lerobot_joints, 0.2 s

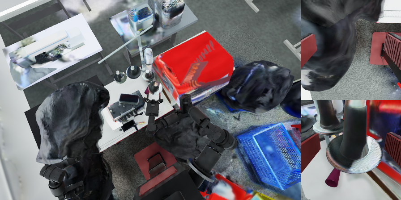R joints -48 80 41 -105 -30 126 86, 536 -299 274, 75 -56 -35, -60 -80 1, 84. L joints 51 71 -95 -113 -48 143 -50, 371 476 258, -1 3 -100, 2 -100 -3, 86. Camera 231 -78 1467, 21 -13 -97, -51 -86 0
{"right_j1.pos": -47.6, "right_j2.pos": 79.5, "right_j3.pos": 41.1, "right_j4.pos": -104.8, "right_j5.pos": -29.5, "right_j6.pos": 126.2, "right_j7.pos": 86.4, "right_grip.pos": 98, "left_j1.pos": 50.8, "left_j2.pos": 70.7, "left_j3.pos": -94.6, "left_j4.pos": -112.9, "left_j5.pos": -47.6, "left_j6.pos": 142.7, "left_j7.pos": -50.0, "left_grip.pos": 100}

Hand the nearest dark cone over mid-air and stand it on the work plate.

{"right_j1.pos": -48.2, "right_j2.pos": 79.6, "right_j3.pos": 40.1, "right_j4.pos": -104.7, "right_j5.pos": -30.8, "right_j6.pos": 126.3, "right_j7.pos": 88.0, "right_grip.pos": 100, "left_j1.pos": 50.7, "left_j2.pos": 70.9, "left_j3.pos": -94.3, "left_j4.pos": -112.9, "left_j5.pos": -47.4, "left_j6.pos": 142.6, "left_j7.pos": -50.2, "left_grip.pos": 100}
